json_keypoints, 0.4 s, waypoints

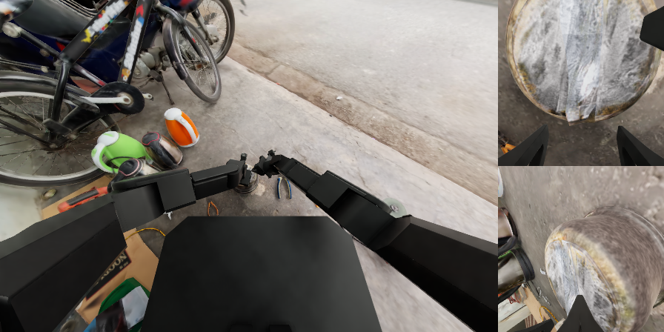R 555 8 111, 19 70 -69, -30 -63 -72, 0. L 489 72 119, 10 -3 -99, -24 -97 0, 57. Base. Camera 217 24 752, 49 1 -87, 0 -100 -1
{"right": {"points": [531.6, -75.4, 194.2, 557.9, 14.4, 118.5, 551.9, 1.9, 104.1]}, "left": {"points": [476.3, 75.7, 237.9, 479.6, 35.3, 118.6, 498.2, 109.5, 118.6]}, "base": [0.0, 0.0, 0.000]}

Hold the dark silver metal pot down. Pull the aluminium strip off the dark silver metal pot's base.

{"right": {"points": [530.2, -75.5, 187.4, 556.3, 14.7, 112.0, 550.4, 2.1, 97.6]}, "left": {"points": [478.1, 75.4, 234.8, 481.2, 34.8, 115.8, 500.0, 108.2, 115.3]}}
